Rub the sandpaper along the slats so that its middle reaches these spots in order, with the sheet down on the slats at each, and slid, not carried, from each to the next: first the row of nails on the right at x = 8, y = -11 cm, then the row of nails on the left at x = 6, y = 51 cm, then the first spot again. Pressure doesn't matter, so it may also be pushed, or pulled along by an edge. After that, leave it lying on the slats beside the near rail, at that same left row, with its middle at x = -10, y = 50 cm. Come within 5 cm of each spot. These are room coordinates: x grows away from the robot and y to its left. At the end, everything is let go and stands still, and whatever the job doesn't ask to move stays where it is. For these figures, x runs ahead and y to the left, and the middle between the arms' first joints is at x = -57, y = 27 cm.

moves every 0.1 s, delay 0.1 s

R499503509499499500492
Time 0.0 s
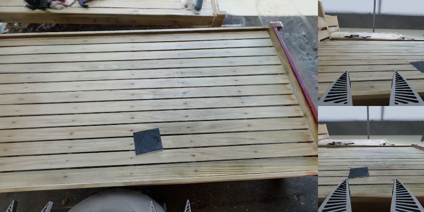C569 R508659219498537593600500502119e493608059 L385657221503536593600498497119e380606057

R498505519497499500492
R496505529497498500486
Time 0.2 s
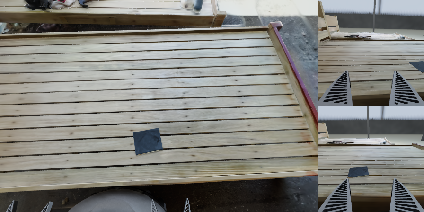C569 R508661221498539592600500502113e494612061 L385657221503536593600498497119e380606057

R496504533498497500490
R496504535498497500485
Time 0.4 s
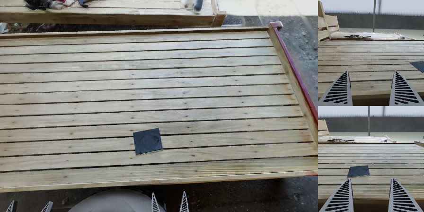C569 R508663226497541591600500504103e496621067 L385657221503536593600498497119e380606057

R495505535497497499489
R495507535497497499484
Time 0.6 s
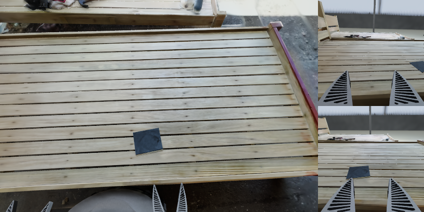C569 R507664233495544590600500506092e498632075 L385657221503536593600498497119e380606057

R496507535497498500489
R497508535497498500485
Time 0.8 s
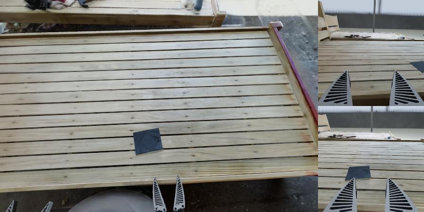C569 R506667239494546588600499507080e501641085 L385657221503536593600498497119e380606057

R496507535497497500490
R494509534496497500485
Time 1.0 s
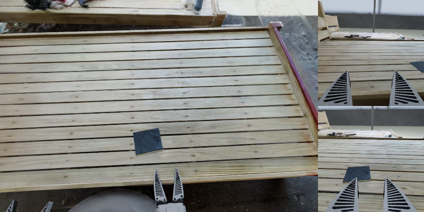C569 R506669246493549587600499508069e502647096 L385657221503536593600498497119e380606057

R494509533497497499489
R495510533497497499484e514514546
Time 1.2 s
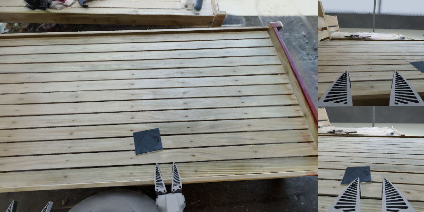C569 R505671252492551585599499510058e504652106 L385657221503536593600498497119e380606057

R496512532496497500490
R497513532496497499500
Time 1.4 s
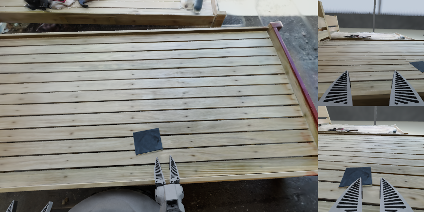C569 R504674258490554584599499512047e507654115 L385657221503536593600498497119e380606057

R496513531497497499500
R497507519
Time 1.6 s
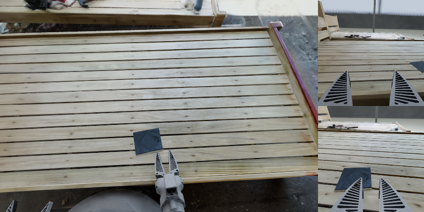C569 R504677264489556582599499514045e508656123 L385657221503536593600498497119e380606057

R497507515498498500500
R495510516497498501500
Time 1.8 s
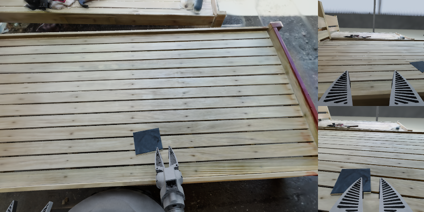C569 R504678267489557581599499515045e509656126 L385657221503536593600498497119e380606057

R496509517497498500500
R496505511
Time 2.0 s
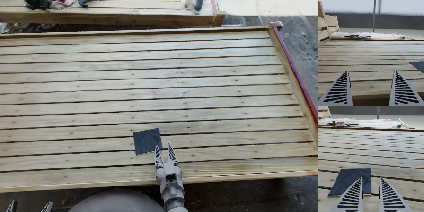C569 R503681271488559580599499516045e510656131 L385657221503536593600498497119e380606057

R497505508
R497506508499499500500
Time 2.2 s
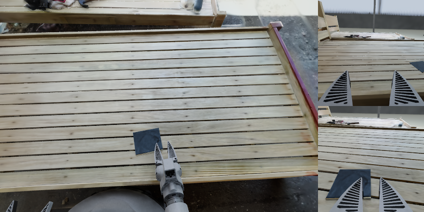C569 R503682273487560579599499516045e511656134 L385657221503536593600498497119e380606057

R497505508e509499509
R498503507499499500500e510499508
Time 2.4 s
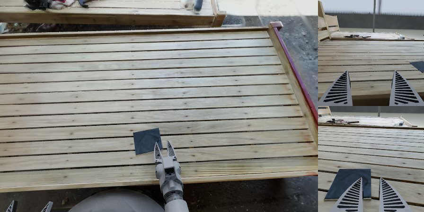C569 R503684274487560579599499517045e511656135 L385657221503536593600498497119e380606057

R501503506
R499503506
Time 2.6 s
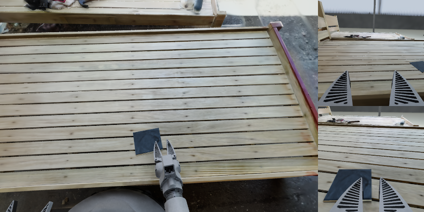C569 R502684275486561578598500517045e513656136 L385657221503536593600498497119e380606057

R498503505
R499502506499499500500
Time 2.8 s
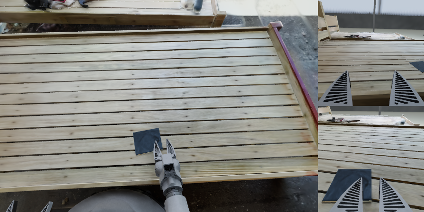C569 R502686276486561578598500518045e513656138 L385657221503536593600498497119e380606057

R500501505
R498501502
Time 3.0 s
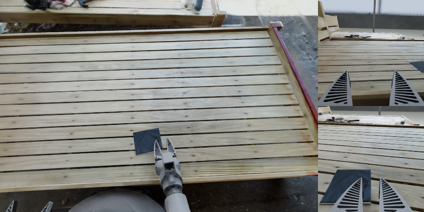C569 R503686277487562578598499518045e513656139 L385657221503536593600498497119e380606057

R497501500
R497500500
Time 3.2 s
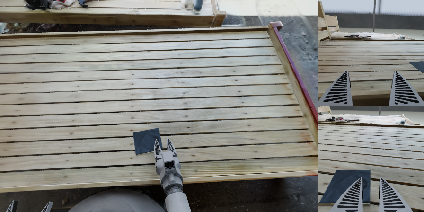C569 R503686277486562577598499518045e513656139 L385657221503536593600498497119e380606057

R497500500
R497501500
R498501500
hold
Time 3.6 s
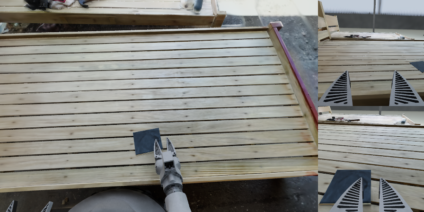C569 R502686277486562577598500518045e514656139 L385657221503536593600498497119e380606057

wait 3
R497506505
R495511509
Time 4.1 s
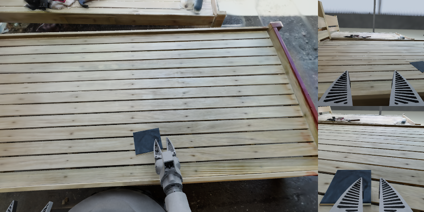C569 R502687278485562577598500519045e513656140 L385657221503536593600498497119e380606057

R498511511
R501510510
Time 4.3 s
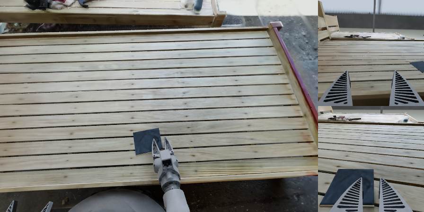C569 R500689279484563576598501520045e513656140 L385657221503536593600498497119e380606057

R503506507
R503505505
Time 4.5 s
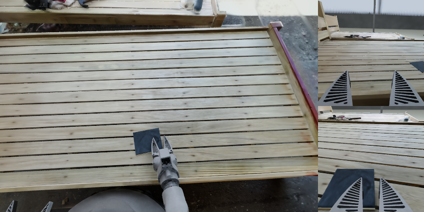C569 R499692280484563576598501519045e513656140 L385657221503536593600498497119e380606057

R503506504e505500497
R503505503e506499497
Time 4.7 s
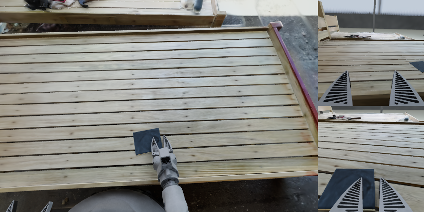C569 R499693281485562577598501519045e513656140 L385657221503536593600498497119e380606057

R504505502
R503505501
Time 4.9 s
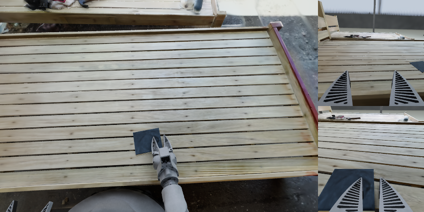C569 R499694282485562577598500519045e514655140 L385657221503536593600498497119e380606057

R502504500500500500460
R502504498500500500460
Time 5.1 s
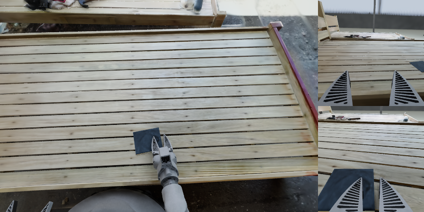C569 R499694282485562577598500519035e514655140 L385657221503536593600498497119e380606057

R502504497500500500475
R502504498500500500492
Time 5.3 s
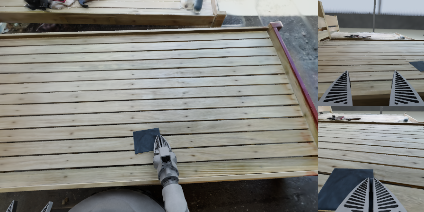C569 R499694282485561578598500519008e515655140 L385657221503536593600498497119e380606057

R502503498499500500492
R502503498499501500492
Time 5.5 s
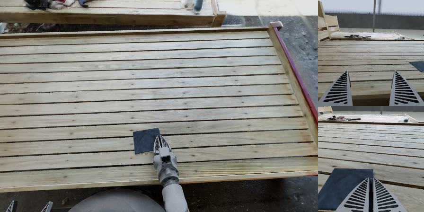C569 R499694282485561578598500519008e515655140 L385657221503536593600498497119e380606057

R502500498
R502496498
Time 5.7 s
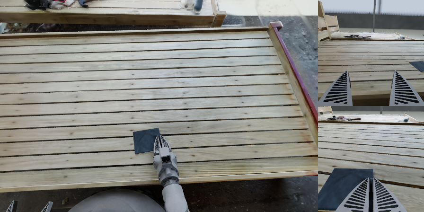C569 R499694282485561577598500519008e515655140 L385657221503536593600498497119e380606057

R502497499
R501498501
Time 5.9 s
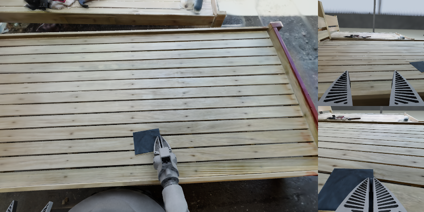C569 R500694282485562577598500519008e514655140 L385657221503536593600498497119e380606057

R501498501
R501497501
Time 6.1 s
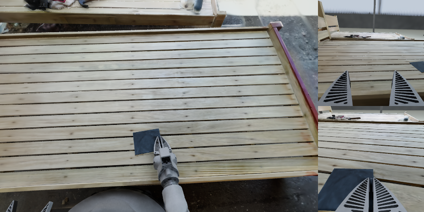C569 R500694281485562577598500519008e514655140 L385657221503536593600498497119e380606057

R501497501
R501498502
R501498502
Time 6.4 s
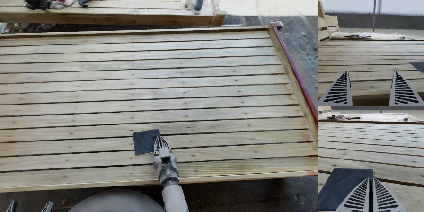C569 R500694281485562577598500519008e514655140 L385657221503536593600498497119e380606057

R501498502
R501498501
hold
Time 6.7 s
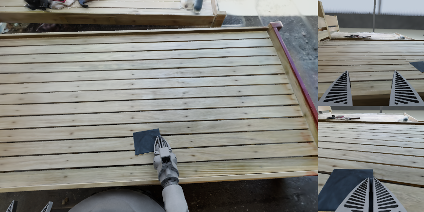C569 R500693282485562577598500519008e514655140 L385657221503536593600498497119e380606057

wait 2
R505500502
R510500503
R519500506
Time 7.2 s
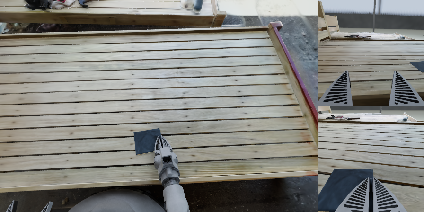C569 R501693282486562577598500518008e515655141 L385657221503536593600498497119e380606057

R524499508
R530499509
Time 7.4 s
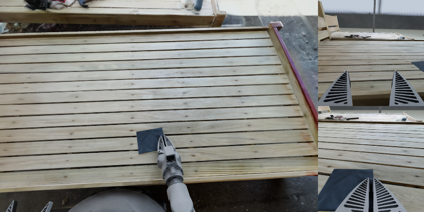C569 R506694283485562577598501518008e517655142 L385657221503536593600498497119e380606057

R532499510
R535499511501501499492
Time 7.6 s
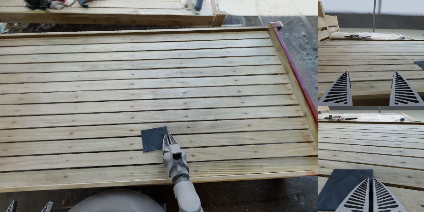C569 R512694285485562577598501518008e521654143 L385657221503536593600498497119e380606057

R535499511
R534500510e522492508
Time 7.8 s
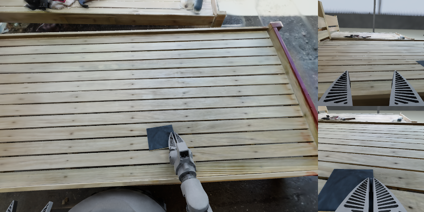C569 R519694287486562577599500517008e524653144 L385657221503536593600498497119e380606057

R535499511e523490509
R537499511
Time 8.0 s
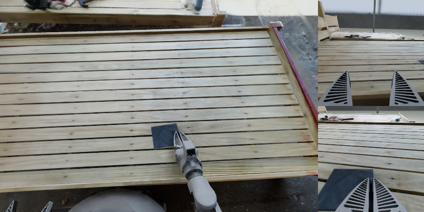C569 R525694289486562577599500517008e528651146 L385657221503536593600498497119e380606057

R536499511
R535498511500501499492
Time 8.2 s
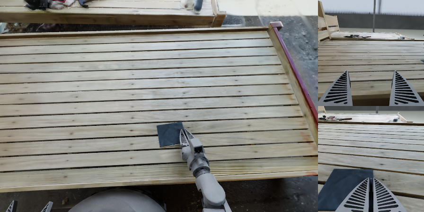C569 R533694291486562577599500517008e532649148 L385657221503536593600498497119e380606057

R537498511
R536498511
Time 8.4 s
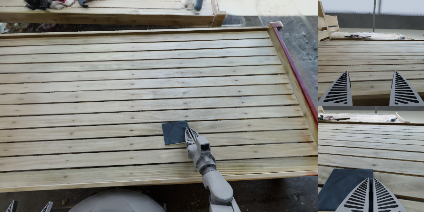C569 R539694293487562577599500516008e535648150 L385657221503536593600498497119e380606057

R534498510
R531498509
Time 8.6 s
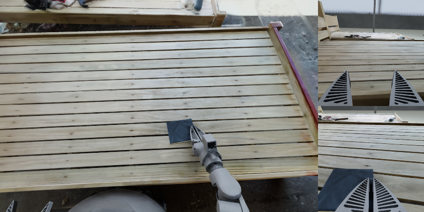C569 R544694295487562577599500516008e537646152 L385657221503536593600498497119e380606057

R525498507
R519499505500501499492
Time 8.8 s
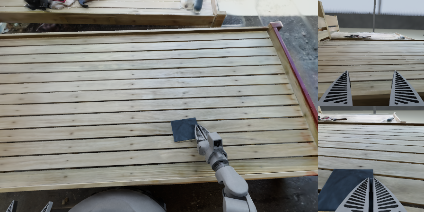C569 R551694297487562578599501516008e539644154 L385657221503536593600498497119e380606057

R504500503
R492499501
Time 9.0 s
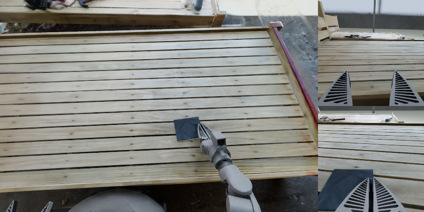C569 R554693298488562578599501515008e540643155 L385657221503536593600498497119e380606057

R481501500500498499492
R474503499
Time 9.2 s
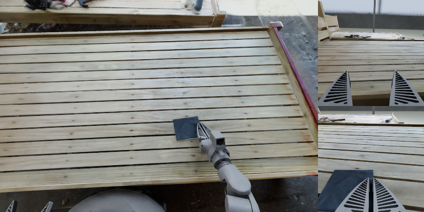C569 R552692299488561578599500516008e539644156 L385657221503536593600498497119e380606057

R469504497499498499492
R465505496499497500492
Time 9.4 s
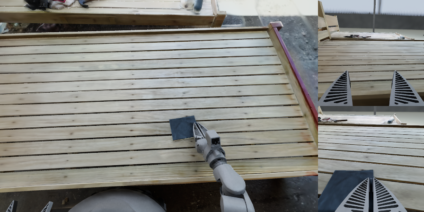C569 R548692299487561578599500516008e538644155 L385657221503536593600498497119e380606057

R464505497
R464505497499498499492
